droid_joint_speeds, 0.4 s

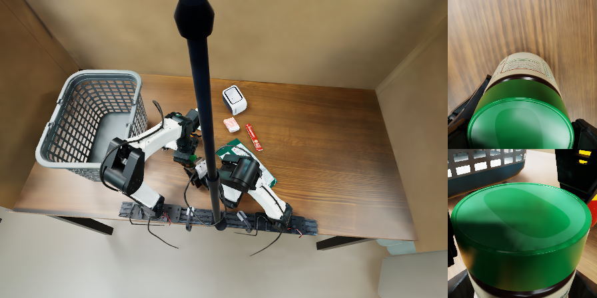R joints 69 130 29 88 20 5, 213 133 40, 65 74 -19, 75 -66 0, 67. L joints -24 87 59 -63 0 -104, 223 144 92, -2 0 -100, 98 -20 -2, 67. Camera -194 -28 988, 47 3 -88, 9 -100 2

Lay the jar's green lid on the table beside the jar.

[0.00, 0.00, 0.00, 0.00, -0.01, 0.00, 0.46, -0.02, -0.04, 0.19, -0.21, -0.02, -0.01, 0.47]
